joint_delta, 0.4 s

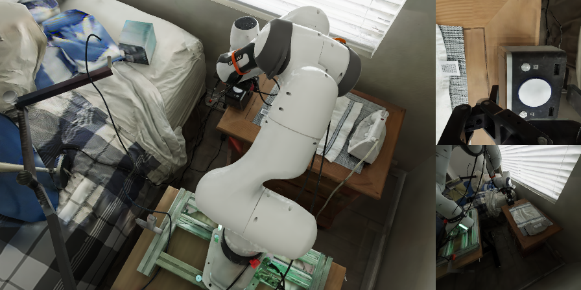R joints -4 50 26 -108 -40 149 53, 559 234 338, 0 1 -100, 5 100 1, 86. Camera -202 -3 1433, 41 17 -89, 40 -92 1

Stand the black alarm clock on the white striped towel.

R521529475520485518523499
